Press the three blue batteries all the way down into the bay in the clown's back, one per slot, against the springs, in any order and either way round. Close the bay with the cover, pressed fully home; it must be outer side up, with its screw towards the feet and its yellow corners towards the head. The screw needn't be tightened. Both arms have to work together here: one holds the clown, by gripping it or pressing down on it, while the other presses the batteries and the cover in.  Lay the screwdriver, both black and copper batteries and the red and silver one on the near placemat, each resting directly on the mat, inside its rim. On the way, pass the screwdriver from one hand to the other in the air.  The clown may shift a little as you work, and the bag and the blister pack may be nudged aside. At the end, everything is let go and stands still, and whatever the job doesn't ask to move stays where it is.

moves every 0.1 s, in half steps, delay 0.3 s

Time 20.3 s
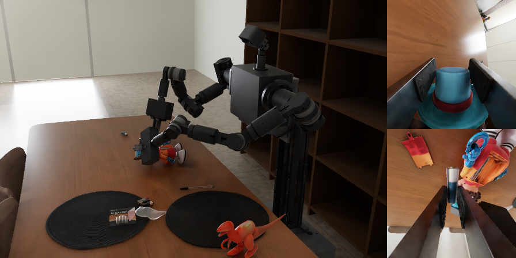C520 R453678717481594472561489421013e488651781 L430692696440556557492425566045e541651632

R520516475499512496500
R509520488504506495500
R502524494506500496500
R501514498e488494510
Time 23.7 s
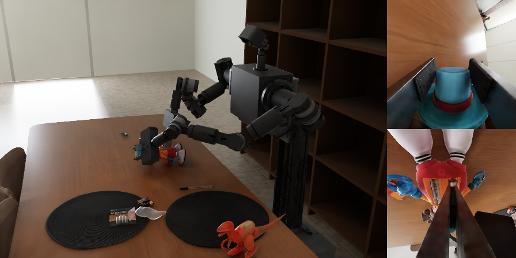C520 R468688704482597483532489406000e492646773 L430692696440556557492425566045e541651632

R498512499
R498510499
R500506500
hold
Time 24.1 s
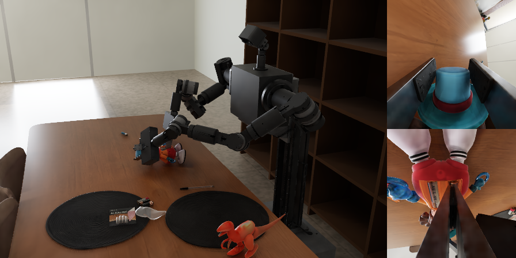C520 R468690704482597483533489406000e492647774 L430692696440556557492425566045e541651632

hold
hold
R502482501497500501500
R502466501495500502500
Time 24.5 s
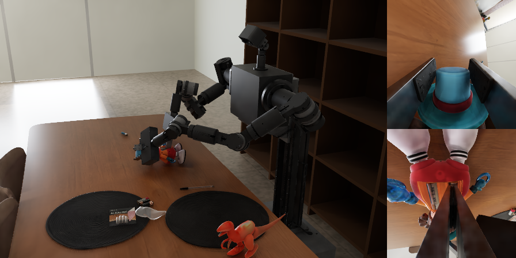C520 R468691704482597482533489406000e492648774 L430692696440556557492425566045e541651632

R489468517497506503530
R477474534499512502530
R457492565504520501512
R440506589508528501500
R432512599508532501500
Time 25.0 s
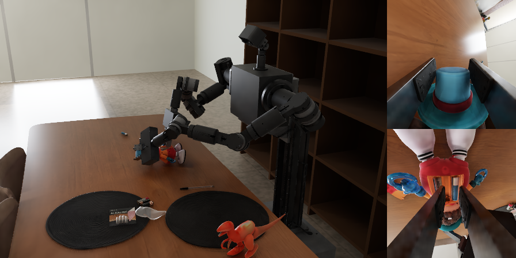C520 R466686706481596481530487405024e490647776 L430692696440556557492425566045e541651632

R429512602508532501500
R427512606508532503500
R428512604508534503500
R428514604507534505500
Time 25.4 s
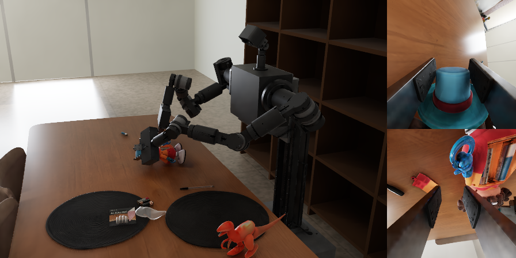C520 R454686725477597490510492401030e486649785 L430692696440556557492425566045e541651632

R427512606506534507500
R429512606506534507500e497518537
R430512604506534507500e499516532
R431514602504532506500
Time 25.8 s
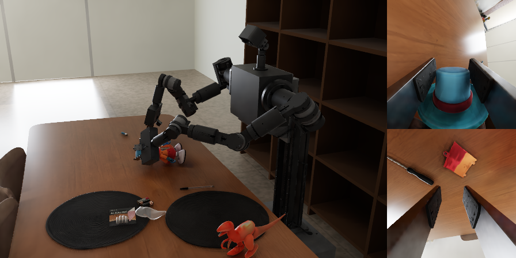C520 R438689748473596502484497401030e482651796 L430692696440556557492425566045e541651632

R428512604505532508500
R428512604505534510500
R431512602504532512500
R431510602504530512500e497500525
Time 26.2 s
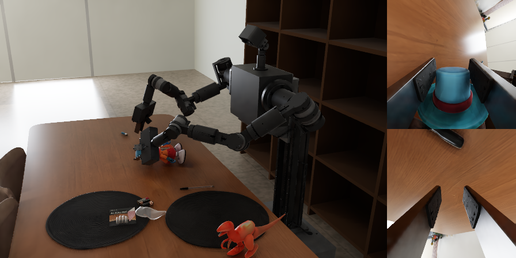C520 R422692770470594513460500408030e480653804 L430692696440556557492425566045e541651632

R431510601505530510500e496496516
R446510578503526510500
R460510558503520510500
R473514539503512503500
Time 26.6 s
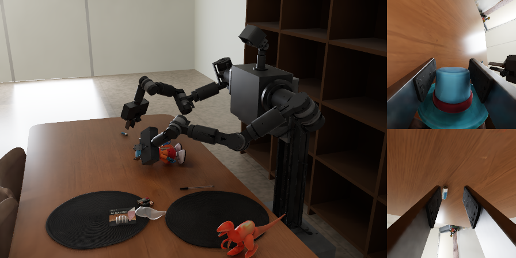C520 R407695793466591524439498421030e479652811 L430692696440556557492425566045e541651632

R484518522
R490520511
R493524506501500498500
R497514501
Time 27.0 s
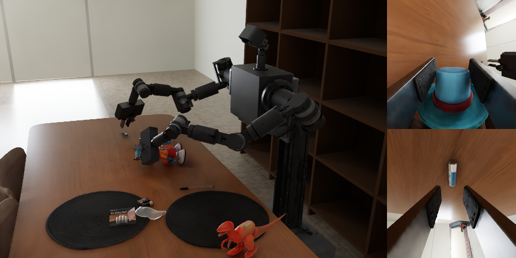C520 R399698804466589530429497429030e478651813 L430692696440556557492425566045e541651632

hold
hold
hold
hold
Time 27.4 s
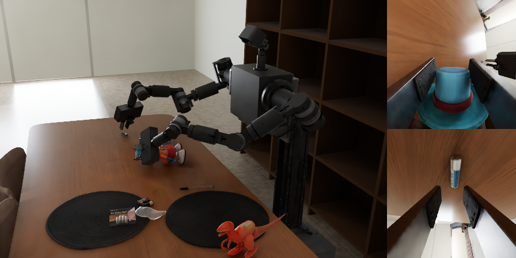C520 R398701806467589531429498430030e478651813 L430692696440556557492425566045e541651632

R499516496501500498500
R500532489501500496500
R496534494
R493534502
R497520503500500500478
R499504502500500500478
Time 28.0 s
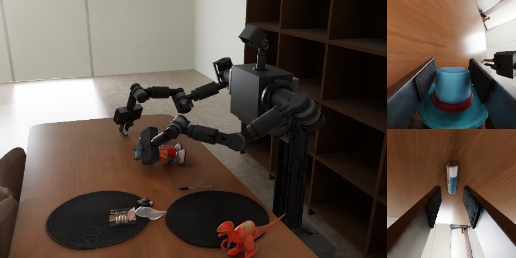C520 R397705805468589532429499430030e479651811 L430692696440556557492425566045e541651632

R500500500500500500494
hold
hold
hold
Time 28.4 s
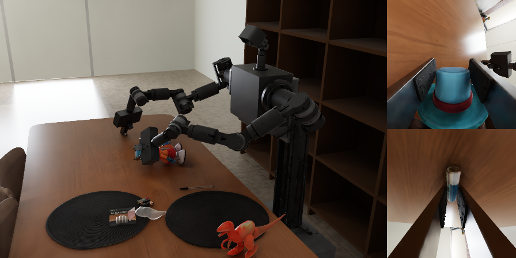C520 R396709805468589532429500430013e479651810 L430692696440556557492425566045e541651632

R500500500500500500504
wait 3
R504482501
R508464501
R524450475498492499500
R539442452498484499500
R552442427498476499500
R563446408498470499500
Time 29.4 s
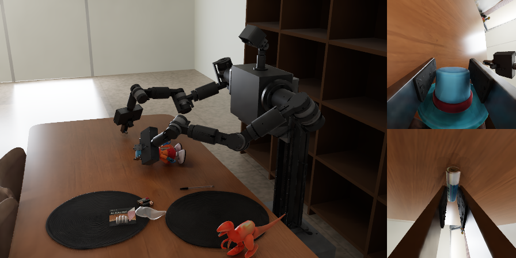C520 R398703804468589531430499429013e479651811 L430692696440556557492425566045e541651632

R565450403498468499500
R566454401496468499500
R567462397497466501500e516518450
R570468396499466504500e523520442
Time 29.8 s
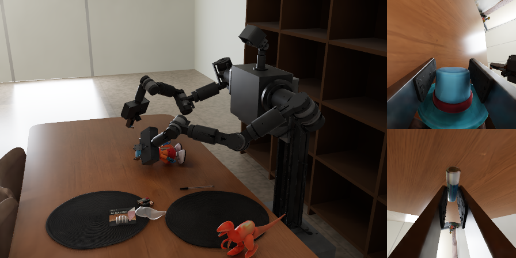C520 R410691787463590523445498417013e480653809 L430692696440556557492425566045e541651632

R573480394499466504500
R571488394500466506500
R571492392500466506500
R572494390501464504500
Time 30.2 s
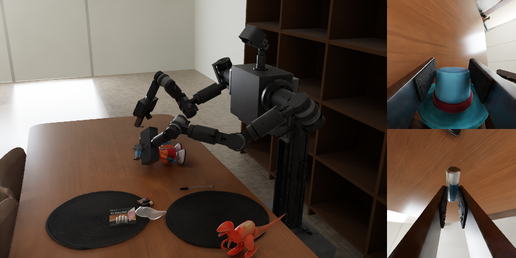C520 R425683765457590511468496405013e483656799 L430692696440556557492425566045e541651632

R571494392500466506500
R573494393501468509500
R573494393502466511500
R571494392502466511500
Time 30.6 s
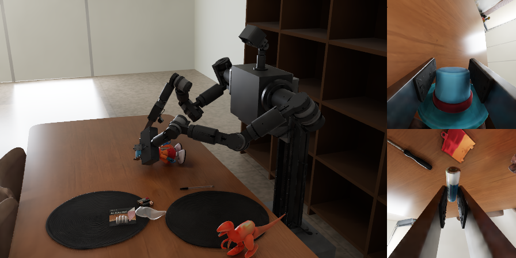C520 R440681741452588499494496400013e488658789 L430692696440556557492425566045e541651632

R565494403502470511500
R558494412502474511500
R539502440502482507500
R524508462501488503500e500490494
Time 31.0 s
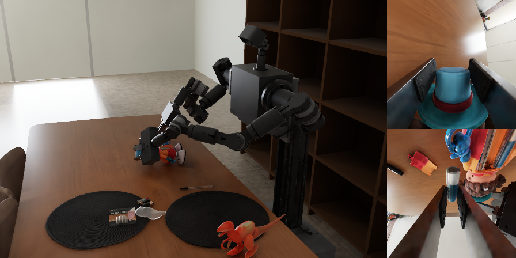C520 R455680718446583487520498402013e495657778 L430692696440556557492425566045e541651632

R511518483e493496506
R501524496
R498516499
R500504500
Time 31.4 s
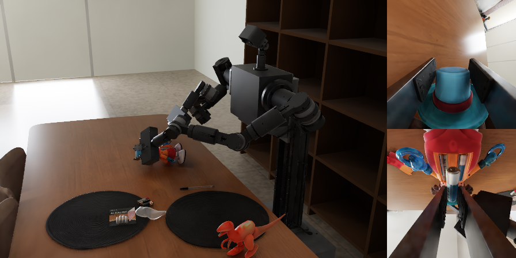C520 R463681706445581481532500405013e498656773 L430692696440556557492425566045e541651632

hold
hold
R496512501
R491524501
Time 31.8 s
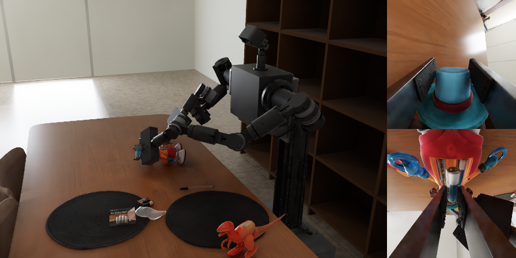C520 R463683706445581481533500405013e497657775 L430692696440556557492425566045e541651632

R496522501
R498518499
R498512499
R499508502e489494507
R500504500500502500514e489492507
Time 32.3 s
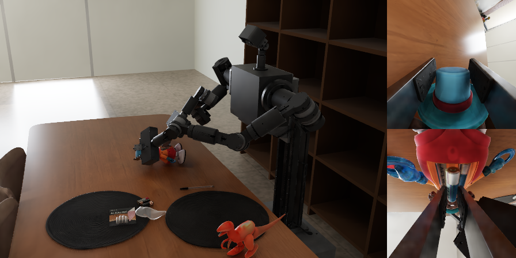C520 R462687706445581481533500405013e497658776 L430692696440556557492425566045e541651632

R500500500499502502507
hold
hold
hold
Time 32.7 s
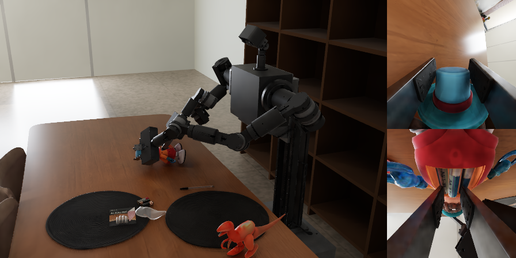C520 R462689706444581482531500405022e496658777 L430692696440556557492425566045e541651632

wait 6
R500492500501500498500
R500484500499500496500
R501490498501498481500
R501498498503496469500
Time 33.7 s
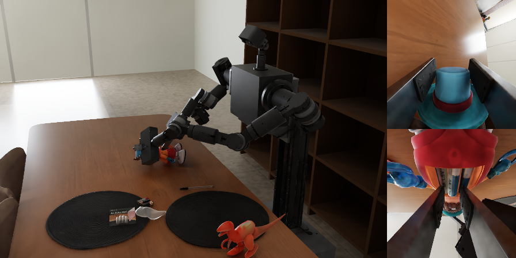C520 R462688706444581482531500405021e496658777 L430692696440556557492425566045e541651632

R501496498502496460500
R503496497503496452500
R503496497502498465500
R501496496501498479500
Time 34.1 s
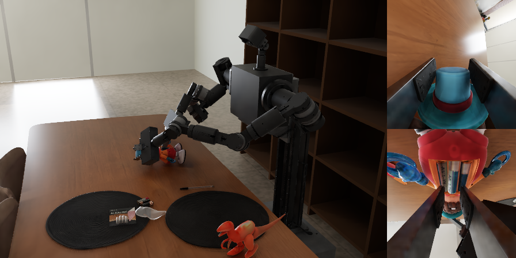C520 R462687706459590482532496405021e494653775 L430692696440556557492425566045e541651632

R501498498500498489480e489478502
R501498498499500497480e492488505
hold
hold
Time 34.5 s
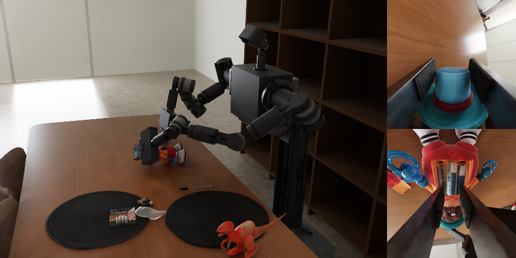C520 R463687706482597483532490406011e492646773 L430692696440556557492425566045e541651632

hold
R500508500
R500518500
R504516501
R508510503
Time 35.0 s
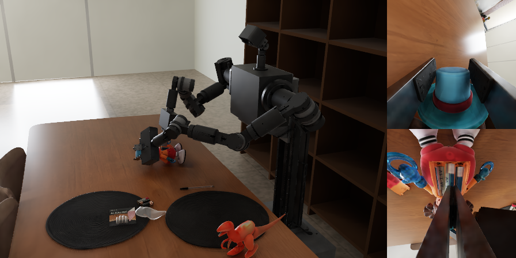C520 R463687705482597483533489406000e491645774 L430692696440556557492425566045e541651632

R504508501
R502508501
R502506501
R500508500e493494506
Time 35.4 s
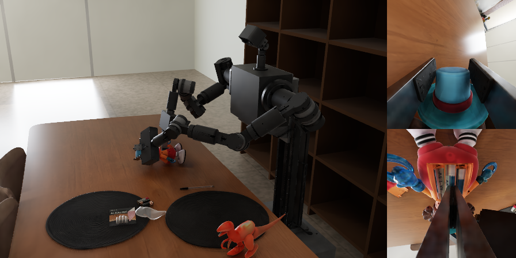C520 R463689705482597482533489406000e491647774 L430692696440556557492425566045e541651632

R500506500e493494506
hold
hold
hold
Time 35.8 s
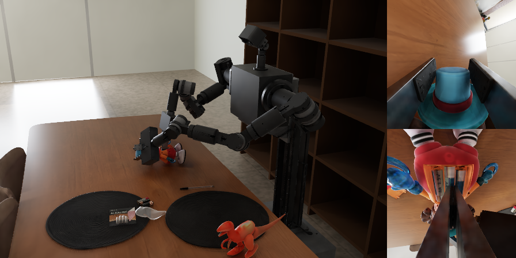C520 R463690705482597482533489406000e491647775 L430692696440556557492425566045e541651632

R500502500
R502504501
hold
hold
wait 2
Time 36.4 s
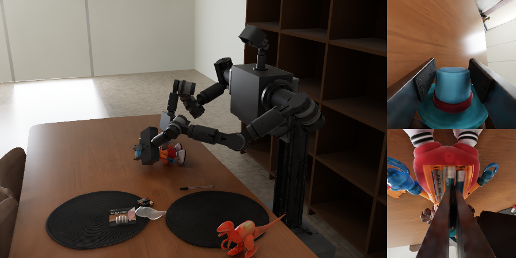C520 R463691705481597482533489406000e490647775 L430692696440556557492425566045e541651632

R502482501499500502500
R502462501497500503500
R489458524499490504540
R475462546501480504540
R453476581510466502540
R439490608519452501528
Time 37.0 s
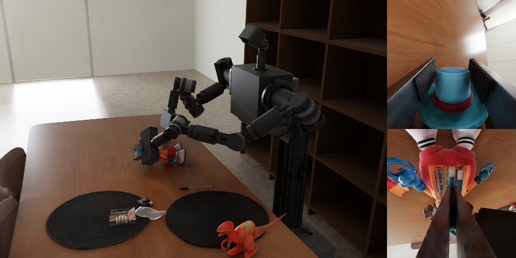C520 R464686707481596481535489407010e489646777 L430692696440556557492425566045e541651632

R440522606521456495513
R445550597521460490500
R458558574516468491500
R469558555514476490500
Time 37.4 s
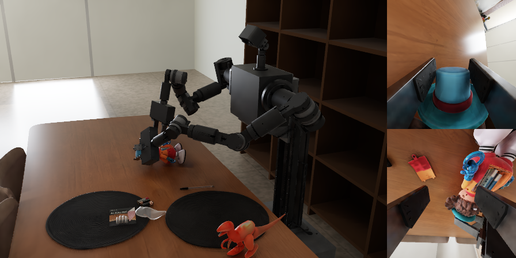C520 R453683725485598486561498421067e483645786 L430692696440556557492425566045e541651632

R484546532510486491500e507514498
R493532512504498495500e510516489
R498530506504500495500
R499530502504500495500
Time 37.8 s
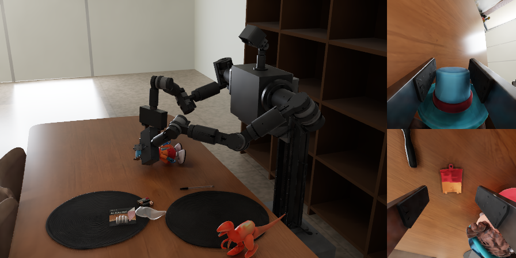C520 R444695740495600496577502436068e481646793 L430692696440556557492425566045e541651632

R501516498
hold
hold
hold
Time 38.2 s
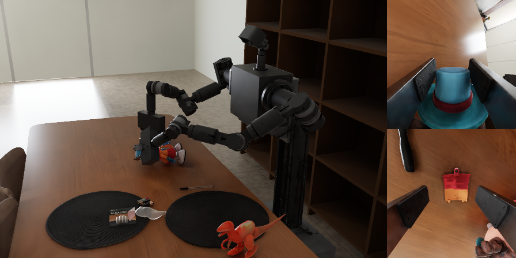C520 R444701742499600499577500437068e482648792 L430692696440556557492425566045e541651632

hold
R500512494501496498500 L500500500501500498524
R502526488503492499500 L500500500500500500524
R504532489 L507492492500500500507
R503536492501498498500 L514486486e504502459
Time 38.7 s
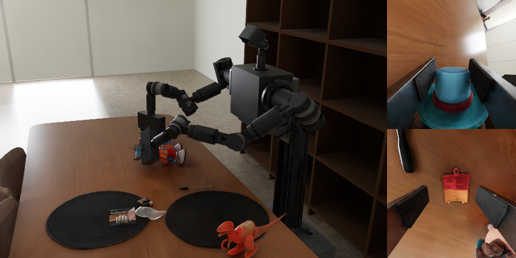C520 R444702742499600499578500437068e482649791 L430692696440556557491425566053e541651631

R501528496 L525480473e510508438
R501518498 L535472464
R500510500500500500490 L528478470
R500502500500500500490 L519488477
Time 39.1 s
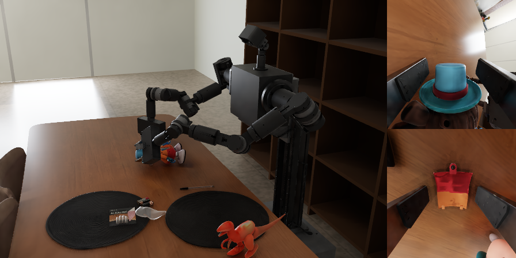C520 R444708740500600500580500440068e484650789 L433690695440556557491425565069e542652627

R500500500500500500475 L510494489
R500500500500500500477
R500500500500500500492
R500500500500500500493
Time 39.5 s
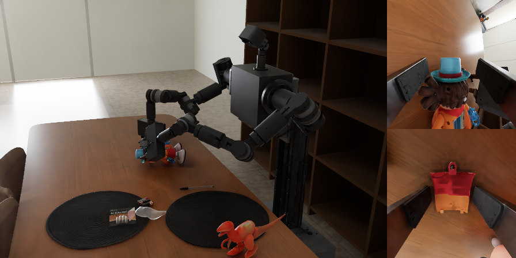C520 R445710740500600500580500440053e484651789 L438684689440556557492425565069e545654618

R500500500500500500493
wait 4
R500484500499500502490 L508482503497506503508
R502466501497500503490 L514466507491512507508
R503434503495500507490 L529432513483526513500
R504410506495500509490 L544406518475538516500
R511418498490484509490 L553394524469546521500
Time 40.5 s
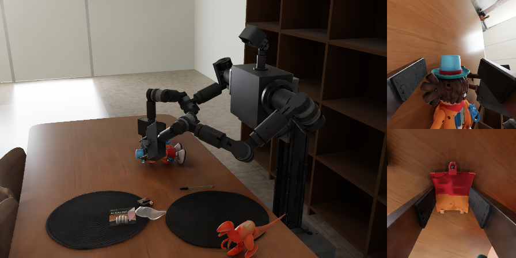C520 R445708739499600499580500440045e484650790 L439683689441557558494426567076e545652617

R521434490486470508490 L559392526465554526500
R528456487485446507490 L569412532467562531500
R532470482483424506490e503522516 L581434536473566533500
R537476480483422506490e507524511 L584470537474570535500e497494509
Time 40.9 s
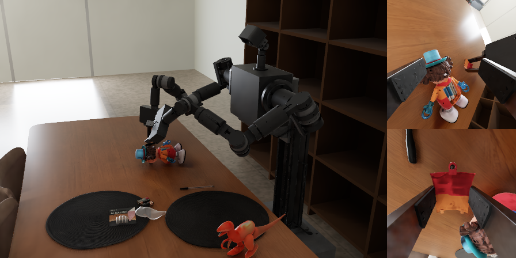C520 R447691739493599492585502447045e481648793 L450663694452562562527443578076e541641614

R541478476481422506490 L584498537475574540500e496510516
R540478478480422514490 L581516536482572538500
R540478478477426521490 L577526534487568536500
R540480478477426523490e512530513 L555522524493548525500
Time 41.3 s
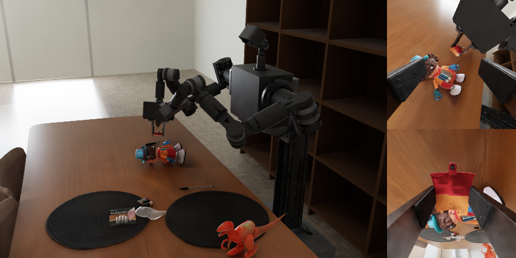C520 R454684734497597477600503501045e481652797 L467652700469566569577475559076e539633614

R540478478477426523490e512528507 L535516515495528513500
R541478476476428525490 L516508508498514506500
R541478476475428529490
R541478476475432533490
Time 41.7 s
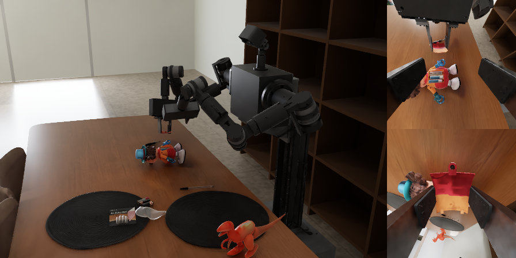C520 R462679729501592460580523555045e483656802 L481657706485567573598499521076e539636615

R539478476474436537490
R535480479474440535490
R534482483475446533490e518526504
R524486487483462524490e516522497
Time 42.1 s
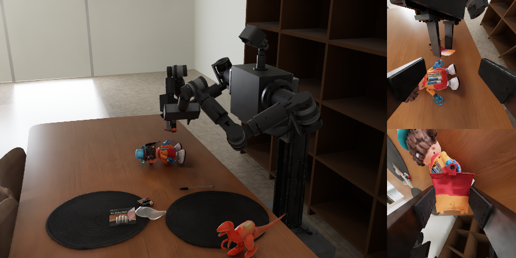C520 R471674722506583445531551580045e484661805 L482658707487567573599501517076e539636615

R516492491489478513490
R508496496496490505490
hold
hold
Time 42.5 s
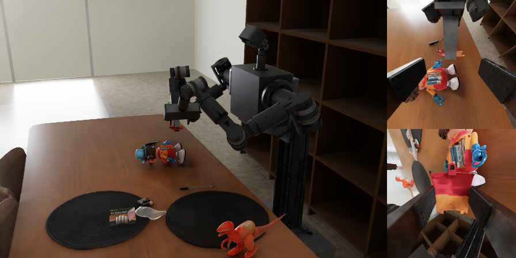C520 R478670719510576435490565575045e487665807 L482658707487567573599501517076e539636615

hold
hold
L498510510
L496520524501500503500
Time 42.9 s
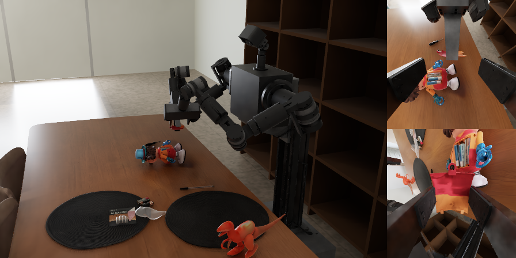C520 R478669718511575435487566574045e487665807 L482658707487567573599501517076e539636616

L494532540
L492544550
L494534538502500501494
L495522526502500501494
L496510511500500500472
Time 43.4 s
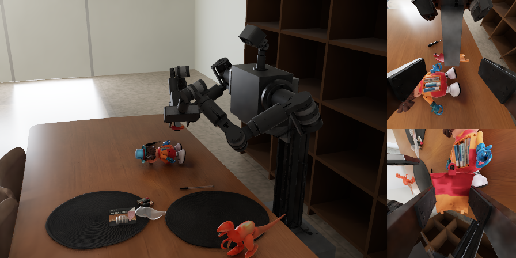C520 R478669718511575435487566574045e487665807 L481663713487567573599501517076e539639619

L499502502500500500473
L500500500500500500490
L500500500500500500491
L500500500500500500491
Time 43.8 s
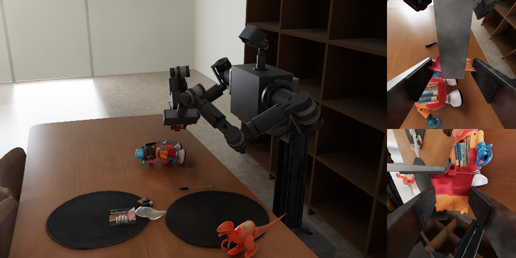C520 R479669718511575435487566574045e487665807 L480667718486566574599502517055e539641623

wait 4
R500500500500500500521
R500500500500500500521
R500500500500500500507
hold
hold
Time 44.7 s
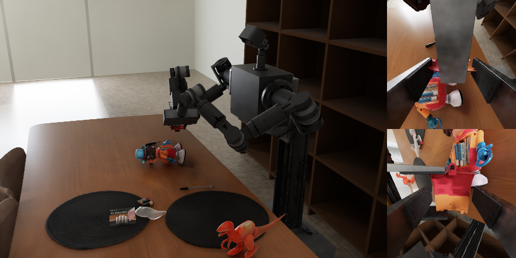C520 R479669718511575435487566574062e487665807 L480667718486566574599502517054e539641623

hold
R498486512
R496472524
R494460534
R493452542
R494468528499508496500 L498500499502490490490
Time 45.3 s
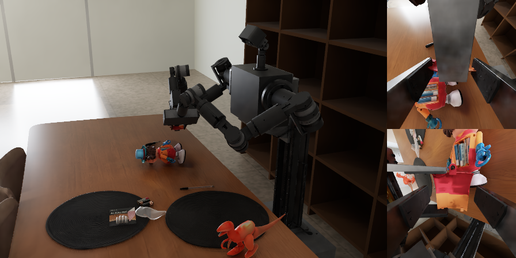C520 R478667720511575435487566574065e486664807 L480667718486566574599502517054e539641623

R496486511500516489500e502502490 L498500499503480480490
R499494504503536474500e509510482 L495500496507462458490
R500496500504552461500 L493500495512446438490
R498496499504560455500 L493498495515438431490
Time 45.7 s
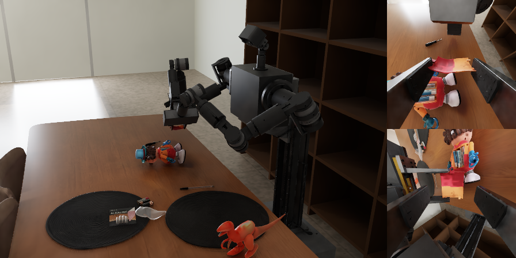C520 R477660726510575434493567574065e483660809 L480667718486566574597496522054e539641623

R499498497505566451500 L491500495514434426490
R499500496505568451500 L489500494513434424490
R499500497506568449500 L492500493513434424490
R501498498501566449500 L492498493514432426490
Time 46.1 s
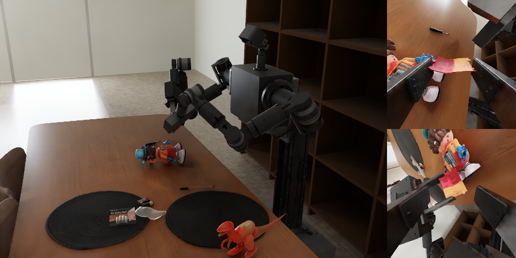C520 R476659727506574433544558568065e485662805 L479667717486566574566451557054e539641623

R501498496497566450500e519516471 L491500495515432424490
R499500496495568449500e522516470 L491500495515434424490
R499500496495568449500 L491500495513434424490
R501500496497566450500 L491498495513432424490
